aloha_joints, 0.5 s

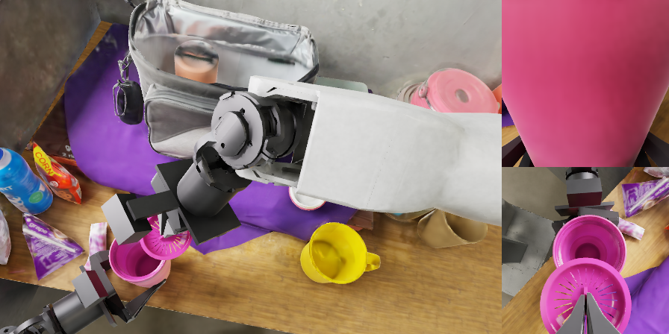R joints -60 -37 84 109 -15 -40 56, 417 69 220, -17 45 -88, 93 37 1, 2. L joints -15 36 -23 -93 22 -20 39, 405 117 53, 44 -89 -12, -90 -44 -1, 71. Camera 302 52 643, 41 -23 -88, -18 -97 16
[-0.259, 0.629, -0.398, -1.615, 0.386, -0.349, 0.682, 0.79, -1.041, -0.639, 1.465, 1.903, -0.261, -0.697, 0.982, 0.03]

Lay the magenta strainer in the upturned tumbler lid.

[-0.259, 0.629, -0.398, -1.615, 0.386, -0.349, 0.682, 0.34, -1.003, -0.808, 1.415, 2.015, -0.283, -0.776, 0.907, 0.00]
